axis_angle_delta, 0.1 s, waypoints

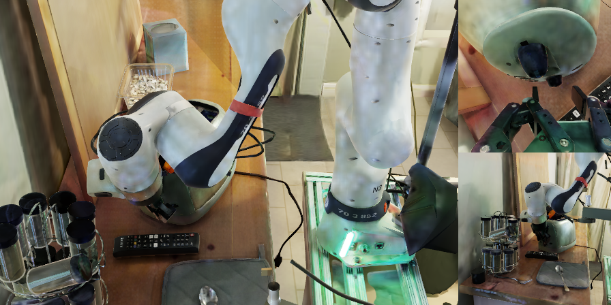R 435 96 75, 2 -50 -86, -80 51 -32, 52. Camera 213 959 874, 6 -80 -60, -100 -7 0

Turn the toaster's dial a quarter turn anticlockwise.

position: -0.2 -0.2 -0.4; rotation: 0.95 -0.31 0.06 0.2; gripper: 5.2
